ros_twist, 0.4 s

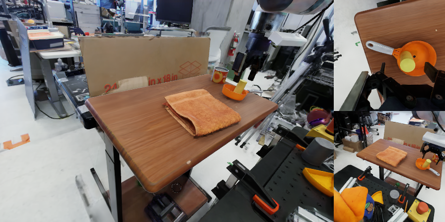R 549 -170 62, 0 0 -100, 14 99 0, 81. Camera 278 426 255, 63 -56 -53, -60 -79 13

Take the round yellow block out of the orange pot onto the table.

twist: {linear: {x: -0.001, y: 0.001, z: -0.002}, angular: {x: 0.01, y: 0.00, z: 0.00}}
gripper: {position: 0.034}
